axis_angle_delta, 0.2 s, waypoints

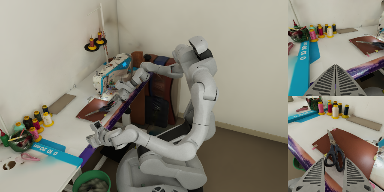R 338 -262 50, 73 11 -68, 15 -99 0, 63. L 475 82 94, 51 -65 -56, -79 -62 0, 0. Base. Camera 306 1095 1057, -13 -81 -56, -99 16 0

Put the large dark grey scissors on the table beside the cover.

right position: 2.1 2.2 -0.1; rotation: 0.78 0.43 0.46 0.6; gripper: 2.3
left position: 0.0 0.0 0.0
base: 0.0 0.0 0.0
